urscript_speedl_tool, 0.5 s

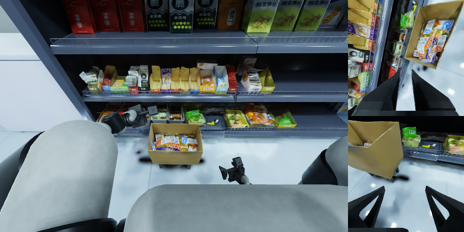R 318 812 353, -30 50 81, 95 6 31, 90. L -157 513 486, 27 75 61, 26 55 -79, 25. Base. Camera 625, -1 72 70, 100 1 0

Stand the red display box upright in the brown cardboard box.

speedl(in_tool([0.000, 0.000, 0.000, 0.00, 0.00, 0.00]), a=5) # right
rq_move(2) # right
speedl(in_tool([0.000, 0.000, 0.000, 0.00, 0.00, 0.00]), a=5) # left
rq_move(183) # left
set_base([0.045, -0.017, -0.002])
